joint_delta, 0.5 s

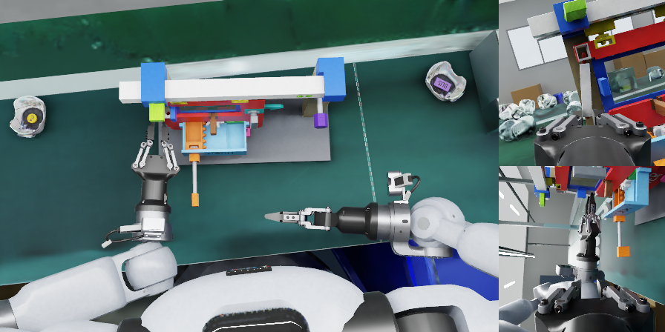R joints -89 6 2 126 112 -20 -38, 201 -53 206, 17 97 -16, 5 -17 -98, 24. L joints 48 -34 49 -119 -19 -12 -69, 423 143 168, 99 -14 -1, -14 -97 -21, 14. Camera 120 -3 1273, 17 -2 -99, -11 -99 0

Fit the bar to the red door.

R500500500500500500500501 L521481478500488450511486
